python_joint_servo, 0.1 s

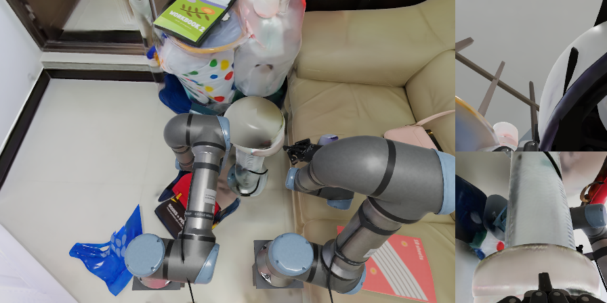R joints -106 -107 -146 13 136 127, 420 -269 526, 53 60 -59, -76 66 -2, 0. L joints -96 -171 -90 -21 -78 145, 607 -49 520, 18 -24 96, -67 -74 -6, 8. Camera -139 -8 1492, 49 -2 -87, -1 -100 2
right.servo_j([-1.855, -1.863, -2.543, 0.219, 2.382, 2.218])
right.gripper.move(0.000)
left.servo_j([-1.681, -2.976, -1.578, -0.365, -1.356, 2.536])
left.gripper.move(0.008)

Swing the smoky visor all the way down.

right.servo_j([-1.895, -1.801, -2.543, 0.120, 2.401, 2.165])
left.servo_j([-1.681, -2.978, -1.578, -0.365, -1.357, 2.536])
left.gripper.move(0.000)
